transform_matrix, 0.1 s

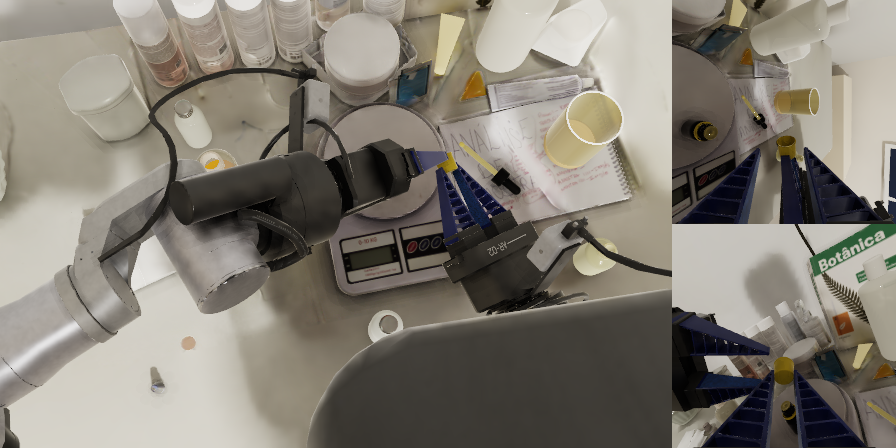R 339 -121 153, 96 27 10, 29 -82 -49, 21. L 352 -93 164, 31 -79 -53, -3 -56 83, 46. Camera 139 37 895, 21 -3 -98, -16 -99 0
right matrix: 0.050 0.287 0.957 0.339 -0.502 -0.821 0.272 -0.121 0.864 -0.493 0.103 0.153; gripper: 0.021
left matrix: 0.951 -0.032 0.308 0.352 0.238 -0.562 -0.792 -0.093 0.198 0.827 -0.527 0.164; gripper: 0.046

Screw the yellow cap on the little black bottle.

right matrix: 0.189 0.285 0.940 0.341 -0.440 -0.831 0.340 -0.132 0.878 -0.478 -0.031 0.150; gripper: 0.000
left matrix: 0.922 -0.085 0.377 0.345 0.235 -0.652 -0.721 -0.077 0.307 0.753 -0.582 0.157; gripper: 0.047
